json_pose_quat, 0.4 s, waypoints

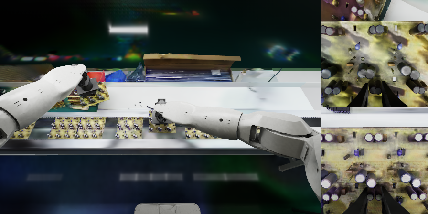R 576 47 58, 25 0 -97, 0 -100 0, 18. L 698 431 157, 23 10 -97, 39 -92 0, 17. Base. Head 0 58. Camera 161 58 861, 54 -1 -84, 0 -100 0
{"right": {"position": [0.576, 0.047, 0.058], "rotation": [0.001, -0.992, 0.001, -0.124], "gripper": 0.018}, "left": {"position": [0.698, 0.431, 0.157], "rotation": [0.027, -0.972, -0.198, -0.123], "gripper": 0.017}, "base": [0.000, 0.000, 0.000], "head": [0.000, 1.010]}

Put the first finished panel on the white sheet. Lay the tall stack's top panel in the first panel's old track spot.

{"right": {"position": [0.645, -0.033, 0.053], "rotation": [0.001, -0.993, 0.001, -0.121], "gripper": 0.000}, "left": {"position": [0.635, 0.296, 0.137], "rotation": [0.011, -0.987, -0.108, -0.117], "gripper": 0.000}}
